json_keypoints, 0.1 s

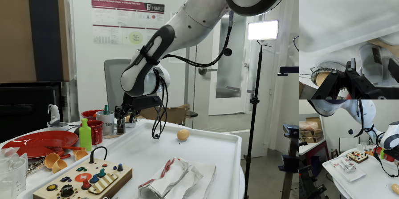R 791 -268 60, 37 -18 -91, 41 91 -1, 60. Camera 351 487 328, 38 -90 -18, -92 -39 1
{"arm": {"points": [745.9, -246.7, 169.3, 774.4, -304.6, 60.4, 807.4, -231.7, 59.7]}}

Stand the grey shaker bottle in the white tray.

{"arm": {"points": [760.1, -249.6, 151.1, 791.9, -308.1, 43.5, 824.8, -235.1, 43.4]}}
